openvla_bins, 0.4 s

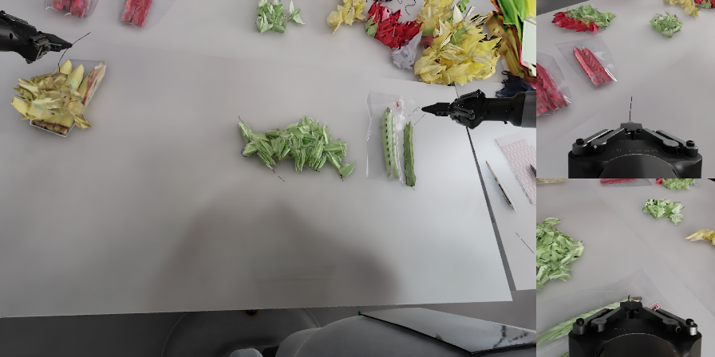R 376 -165 828, -79 -12 60, 44 -80 41, 0. L -382 -255 662, 29 -24 93, 75 66 -7, 0. Camera 715, 22 -35 -91

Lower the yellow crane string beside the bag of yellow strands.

123 127 157 127 128 130 0 143 123 149 134 127 116 0
